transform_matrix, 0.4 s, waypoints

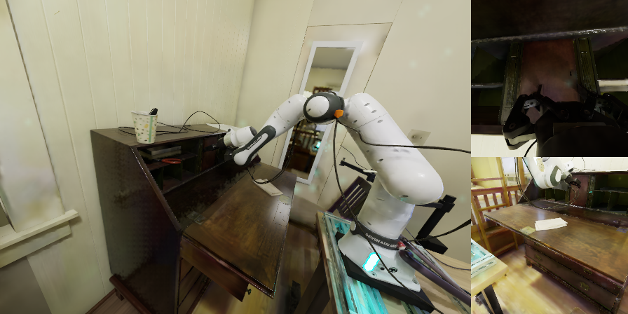R 823 -205 141, 83 -13 -54, 16 99 1, 88. Camera 354 587 435, 31 -89 -32, -91 -38 17
matrix: -0.530 0.159 0.833 0.823 0.091 0.987 -0.131 -0.205 -0.843 0.006 -0.538 0.141; gripper: 0.088

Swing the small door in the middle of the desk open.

matrix: -0.521 0.180 0.834 0.776 0.099 0.984 -0.150 -0.227 -0.848 0.004 -0.530 0.141
